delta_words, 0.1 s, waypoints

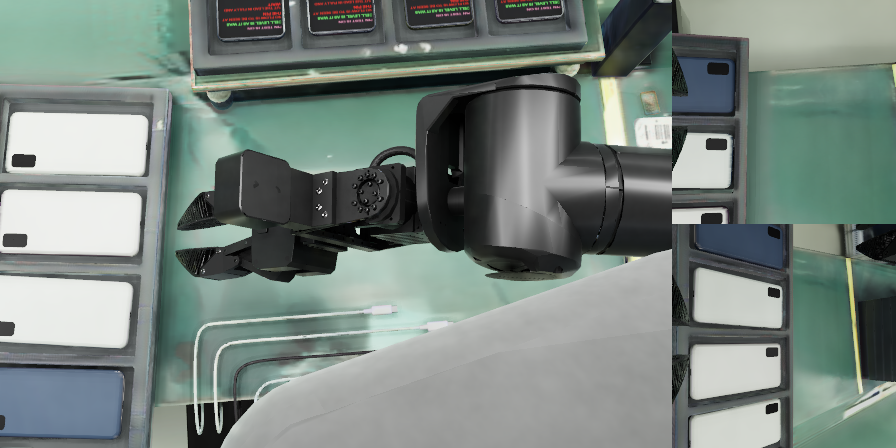R -139 744 128, -77 64 2, 3 0 100, 19. L -353 719 11, -26 97 0, 3 0 100, 20. Camera 929, 0 98 19, 100 0 0

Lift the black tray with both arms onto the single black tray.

done
